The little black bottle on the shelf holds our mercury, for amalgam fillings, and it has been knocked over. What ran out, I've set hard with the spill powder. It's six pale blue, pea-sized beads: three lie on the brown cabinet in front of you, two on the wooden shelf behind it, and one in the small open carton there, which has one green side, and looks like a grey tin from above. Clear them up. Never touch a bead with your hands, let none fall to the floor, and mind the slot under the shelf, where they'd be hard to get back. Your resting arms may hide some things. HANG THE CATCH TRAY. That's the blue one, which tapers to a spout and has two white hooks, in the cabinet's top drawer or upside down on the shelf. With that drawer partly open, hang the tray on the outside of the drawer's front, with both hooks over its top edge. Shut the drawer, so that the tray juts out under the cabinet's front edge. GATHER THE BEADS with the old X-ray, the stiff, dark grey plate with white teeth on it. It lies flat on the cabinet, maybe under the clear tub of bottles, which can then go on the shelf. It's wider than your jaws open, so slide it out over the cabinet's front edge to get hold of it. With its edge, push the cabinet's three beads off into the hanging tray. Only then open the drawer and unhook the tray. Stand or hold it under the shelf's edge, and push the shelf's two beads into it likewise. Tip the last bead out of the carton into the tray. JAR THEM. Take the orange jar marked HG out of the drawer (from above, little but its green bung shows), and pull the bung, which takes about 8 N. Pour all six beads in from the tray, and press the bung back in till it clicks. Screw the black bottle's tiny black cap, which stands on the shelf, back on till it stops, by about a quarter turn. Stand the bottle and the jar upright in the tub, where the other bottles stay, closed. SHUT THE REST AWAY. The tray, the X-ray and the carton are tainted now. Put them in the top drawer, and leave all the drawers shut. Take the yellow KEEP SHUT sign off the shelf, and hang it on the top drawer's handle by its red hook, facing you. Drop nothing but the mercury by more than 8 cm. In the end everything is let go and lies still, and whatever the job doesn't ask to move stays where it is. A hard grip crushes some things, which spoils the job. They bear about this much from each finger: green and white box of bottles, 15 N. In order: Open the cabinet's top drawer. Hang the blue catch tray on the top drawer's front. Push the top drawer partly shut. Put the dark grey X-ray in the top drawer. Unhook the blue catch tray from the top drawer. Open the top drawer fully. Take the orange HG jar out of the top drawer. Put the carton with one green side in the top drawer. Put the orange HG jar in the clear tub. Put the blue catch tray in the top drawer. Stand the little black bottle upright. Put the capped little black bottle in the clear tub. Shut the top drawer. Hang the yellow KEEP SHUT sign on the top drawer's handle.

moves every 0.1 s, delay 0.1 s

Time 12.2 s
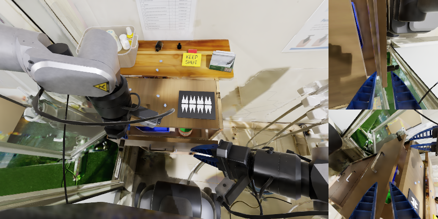C565 R507615266422556527466426558024e611535220 L451613281487597478493477403028e403516283

R503493504499488487500 L496528494
R502493506498486484500e485466538 L495529490
R503493507498484482500e484472534 L496523491
R501491506498483482500e485481530 L497512485
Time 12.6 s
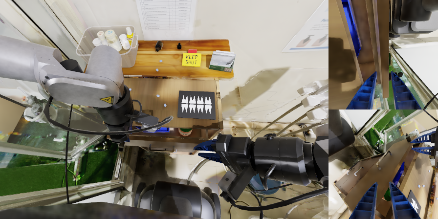C565 R510613266430570513446436555024e608521233 L450622280488597479492478403028e403520285

R500491508499485484500 L497504477498500500500
R499492509500487487500 L498500469496500500500e492510498
R499494507499488488500 L497500460494500501500e492513498
R499495506500492492500 L498501468495501500500
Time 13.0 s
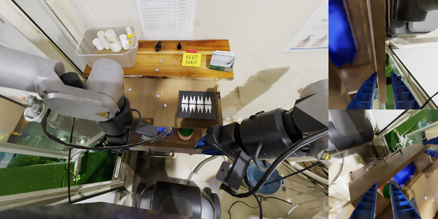C565 R511612267447585497423454544024e602516245 L449624271488596476493476403028e402523285

R499495506500492491500 L498501469496501500500
R501496504498491489500 L498500469497500500500
R498495506500492492500e486501518 L498500469496500500500
R499496506500493493500e487502515 L498500473496500500500
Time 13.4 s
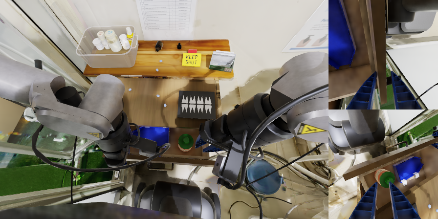C565 R512611268460591488413466536024e595514254 L448624260487595472493471405028e401525284

R500497503498493493500 L498500478497500500500
R499497504499493493500 L498500479497501500500
R499497504500495494500 L498500480497501500500
R499497502500497497500 L499500487e498508500
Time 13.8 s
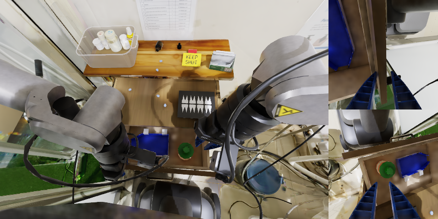C565 R513610269470594483408476529024e591514259 L448624253487594470493469405028e401526284

R500497503500496496500 L499500489e498509500
R500497503500495494500 L499500490
R498496504500494494500 L499500489498500500500
R499497503499494494500 L499500489
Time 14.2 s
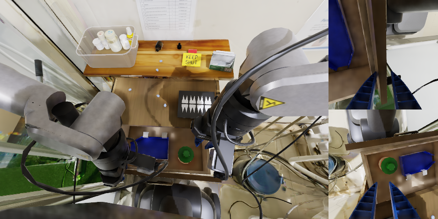C565 R513610269479596480404484524024e585513264 L447624249487594469493468406028e400528284

R499497503499496496500 L499500490
R500497504499493492500 L499500492
R502496504498489487500 L499500495
R499496504499492492500 L499500496
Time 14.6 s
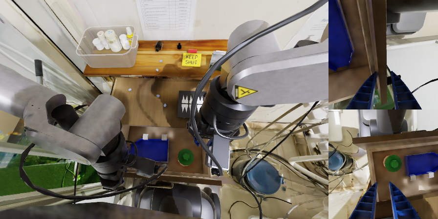C565 R514609270492597475401496515024e579513268 L447624247487594468493467406028e400529284

R498497503 L499500496
R499498501 L499500496
L499500496
L499500497
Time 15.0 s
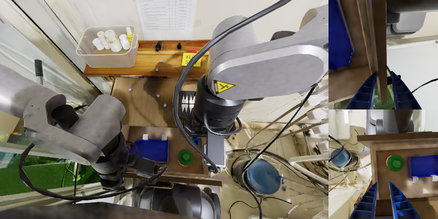C565 R514609270497597474401500511024e574512271 L447624247487594468493467406028e400529284

hold
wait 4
R502502487499496504500 L503487506499502500494
R503504474498492508500 L507473512499504499494
R504505470497492508500 L510470515501504498495
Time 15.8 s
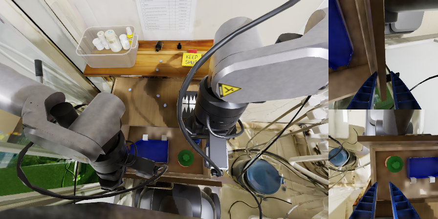C565 R514609268495596474400496506024e576512270 L447621247486593466491465407026e401527284

R504505468497492508500 L513485517502509496500
R504506464497490509500 L515498517502513494500
R504505469497492507500 L513501513501511495500
R504505469497492508500e520514488 L513501512501511495500e512494505
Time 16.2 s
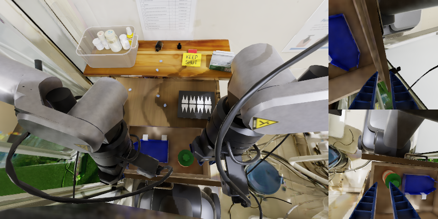C565 R515610257487595471401485495024e583514266 L451616250486593467478465409023e403524285

R504506466497491510500e523517485 L515502513501513494500e514493506
R503505469496493508500 L512502513501511496500
R503504470496493507500 L513501512501511496500
R504505466497491509500 L515501513501513494500
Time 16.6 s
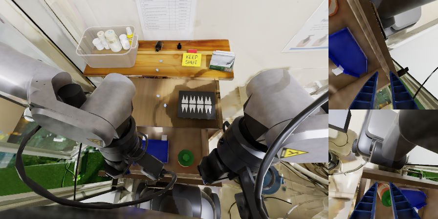C565 R516612243480591465405472483024e591519260 L456617254487594469459466415023e407523287

R505504469497492508500 L514501513501511495500
R504513473497494506500 L515502513501512495500
R502522474498494506500 L517502514501516493500
R502515479497496504500 L512501511501510495500e509495502
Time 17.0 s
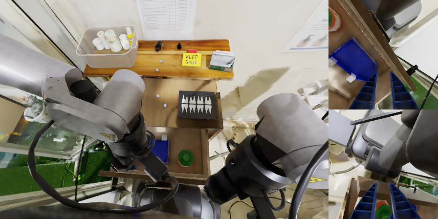C565 R517617233474588461412462473024e595524256 L461618257488595470440469426023e411524289

R501518489497499501500e502520498 L513501512501510495500e510495503
R500527497 L516502515501516494500
R500519497 L519502516501517493500
R500506496 L520502516501517492500
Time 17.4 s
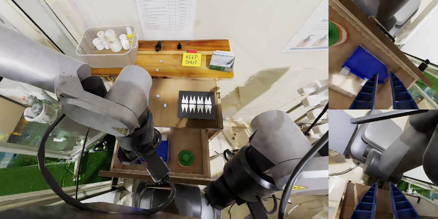C565 R517625229474587458413460471024e596531256 L467619260490595472424474440023e415524290

L520502516501517492500
L520502516501517493500
L520502516501518493500
L520502515500518493500
